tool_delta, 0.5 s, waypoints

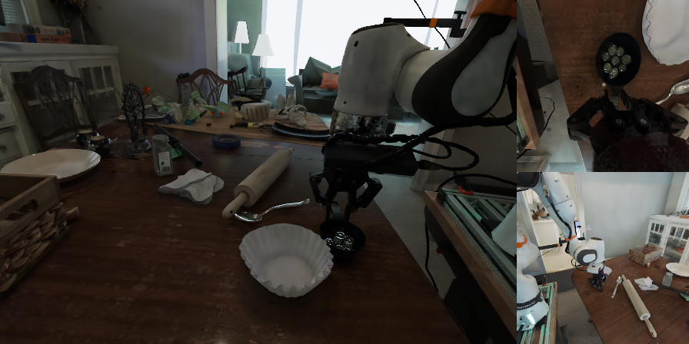R 176 303 458, 0 100 0, -99 0 14, 36. Camera 334, 2 42 91, 100 -5 0

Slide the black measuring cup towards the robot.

R497500500500500501496
